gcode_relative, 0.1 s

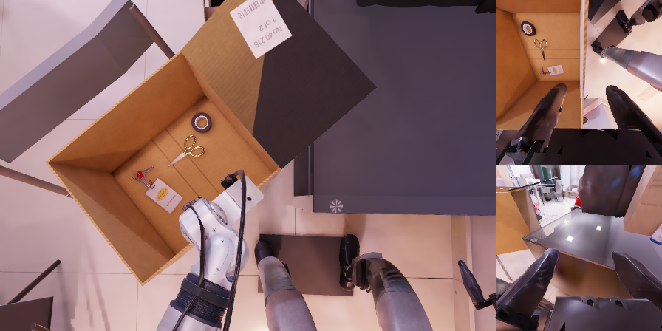R 197 -224 101, 90 37 -24, 38 -93 -1, 79. L 253 287 181, -6 4 -100, -76 -65 2, 55. Camera 299 208 846, 9 4 -100, 3 -100 -3

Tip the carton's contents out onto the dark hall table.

T1 G91 G1 X-0.1 Y-0.3 Z-0.7
T2 G91 G1 X-0.2 Y0.7 Z-0.9 A0.3 B0.6 C0.0 S53.7
